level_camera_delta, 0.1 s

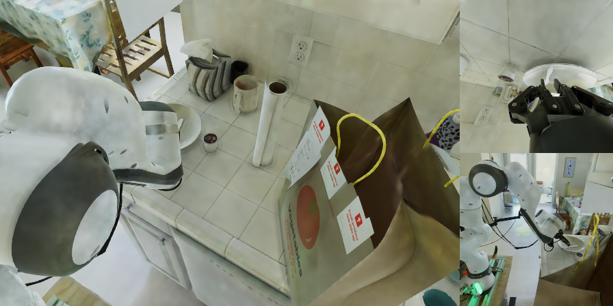R -181 709 632, 23 74 64, -97 13 20, 31. Camera 762, 0 78 62, 100 0 0

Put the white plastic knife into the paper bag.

R498514503500499501499
